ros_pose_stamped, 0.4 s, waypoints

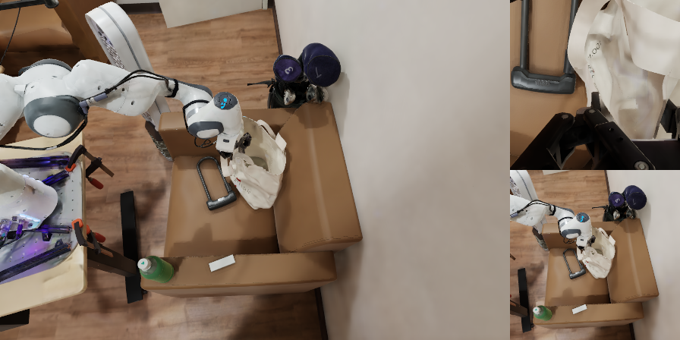R 739 29 38, 5 2 -100, 96 26 5, 54. Camera 646 -557 1054, 13 44 -89, 96 -28 0
pose: {position: {x: 0.7390, y: 0.0289, z: 0.0384}, orientation: {x: 0.607, y: 0.794, z: 0.024, w: 0.014}}
gripper: {position: 0.0542}

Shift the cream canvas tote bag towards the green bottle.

pose: {position: {x: 0.7552, y: 0.0306, z: 0.0299}, orientation: {x: 0.607, y: 0.793, z: 0.034, w: 0.024}}
gripper: {position: 0.0000}
